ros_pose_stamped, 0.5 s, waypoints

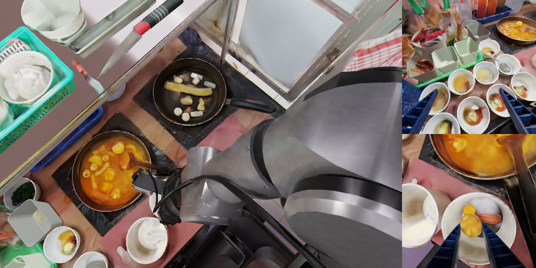R 284 -74 70, 15 34 -93, 44 -87 -24, 34. L 244 403 179, 73 -34 -59, -42 -91 0, 101. Camera 245 -159 721, 16 -17 -97, -72 -69 0
right_pose: {position: {x: 0.2837, y: -0.0735, z: 0.0700}, orientation: {x: -0.960, y: -0.209, z: -0.112, w: 0.152}}
right_gripper: {position: 0.0339}
left_pose: {position: {x: 0.2436, y: 0.4030, z: 0.1786}, orientation: {x: 0.869, y: -0.194, z: 0.444, w: 0.097}}
left_gripper: {position: 0.1010}

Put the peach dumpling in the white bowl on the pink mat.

right_pose: {position: {x: 0.2805, y: -0.0732, z: 0.0488}, orientation: {x: -0.960, y: -0.210, z: -0.108, w: 0.150}}
right_gripper: {position: 0.0413}
